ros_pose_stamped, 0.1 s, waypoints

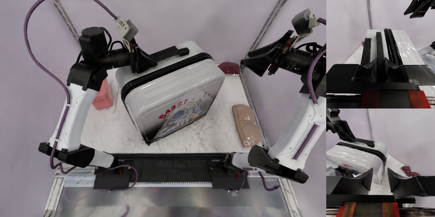R 276 -257 516, 66 75 -9, 75 -66 -2, 48. L 309 66 477, 39 -91 -12, -91 -40 8, 23. Camera -113 13 856, 50 3 -87, 1 -100 -3
right_pose: {position: {x: 0.2756, y: -0.2575, z: 0.5156}, orientation: {x: -0.675, y: -0.299, z: -0.611, w: 0.285}}
right_gripper: {position: 0.0483}
left_pose: {position: {x: 0.3092, y: 0.0660, z: 0.4771}, orientation: {x: 0.643, y: -0.385, z: 0.538, w: 0.386}}
left_gripper: {position: 0.0229}

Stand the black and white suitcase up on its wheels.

right_pose: {position: {x: 0.2755, y: -0.2573, z: 0.5155}, orientation: {x: -0.675, y: -0.299, z: -0.612, w: 0.283}}
right_gripper: {position: 0.0485}
left_pose: {position: {x: 0.2897, y: 0.0605, z: 0.5022}, orientation: {x: 0.567, y: -0.460, z: 0.540, w: 0.418}}
left_gripper: {position: 0.0000}
